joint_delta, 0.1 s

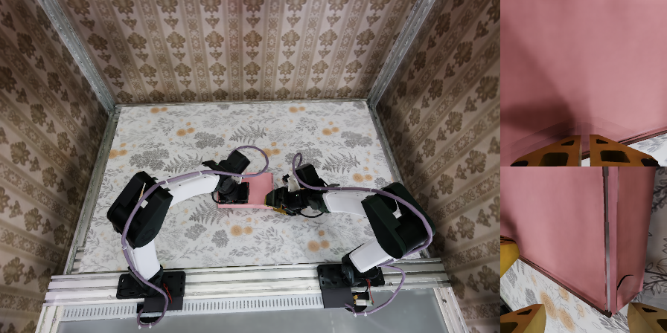R joints 27 89 31 0 -35 45, 235 -78 38, 13 71 -69, -9 -69 -72, 46. L joints -42 104 65 -33 11 -38, 259 23 41, 7 -33 -94, -11 -94 32, 0. Camera -146 25 935, 52 -3 -86, -5 -100 1

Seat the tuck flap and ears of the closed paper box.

R527476464517467517501 L492527483525495498500
